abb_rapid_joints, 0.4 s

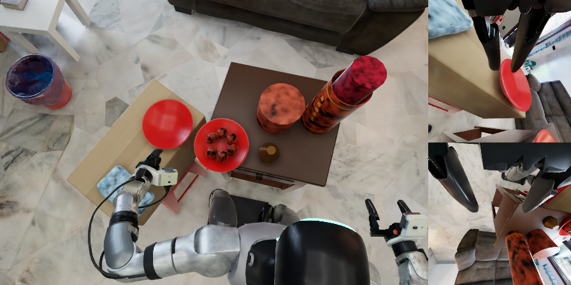R joints 54 -35 -44 -40 51 25 31, 172 -276 882, 88 18 -43, -19 98 1, 78. L joints 41 71 11 6 23 -21 -6, 197 359 788, 73 -3 -68, 68 -2 73, 21. Camera 55 148 1609, 26 6 -96, 20 -98 -1
T_ROB_R: MoveAbsJ [53.8,-34.7,-43.7,-39.5,51.2,24.5,30.9], vmax, fine, tool0;
T_ROB_R: g_MoveTo 77.6;
T_ROB_L: MoveAbsJ [40.7,71.0,10.6,5.7,22.8,-21.1,-6.2], vmax, fine, tool0;
T_ROB_L: g_MoveTo 20.7;

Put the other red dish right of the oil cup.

T_ROB_R: g_MoveTo 78.0;
T_ROB_L: MoveAbsJ [40.6,72.8,11.7,7.0,19.9,-20.9,-9.3], vmax, fine, tool0;
T_ROB_L: g_MoveTo 21.8;
